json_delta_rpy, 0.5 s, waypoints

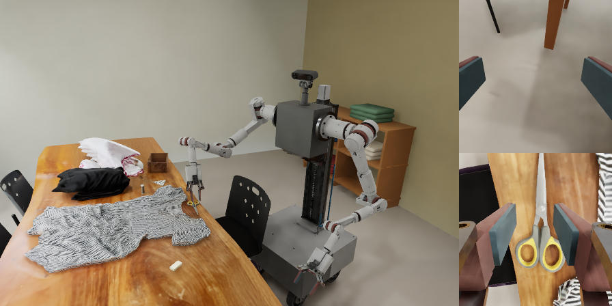R 700 -167 54, 7 20 -98, 94 -34 0, 34. L 555 477 -165, 76 1 -65, 2 -100 1, 78. Base. Camera 1444 1111 858, -57 -75 -34, -79 61 0

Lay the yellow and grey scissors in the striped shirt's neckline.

{"right": {"position": {"x": 0.0, "y": -8.7, "z": 50.3}, "rotation": {"roll": 0.1, "pitch": -0.3, "yaw": -0.7}, "grip": 0.45}, "left": {"position": {"x": -0.1, "y": 0.0, "z": -0.1}}, "base": {"forward": 0.0, "left": -0.1, "turn_left": 0.0}}
